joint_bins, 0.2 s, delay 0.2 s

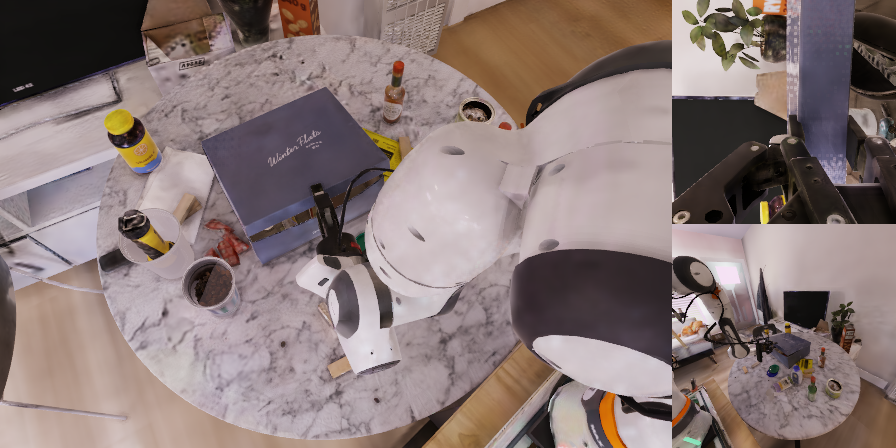R joints 25 33 0 -136 -129 105 80, 588 77 162, 90 -40 -15, -15 2 -99, 31. Camera 240 320 884, 35 -28 -89, -65 -76 -1

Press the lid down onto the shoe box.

128 128 128 128 128 128 128 0
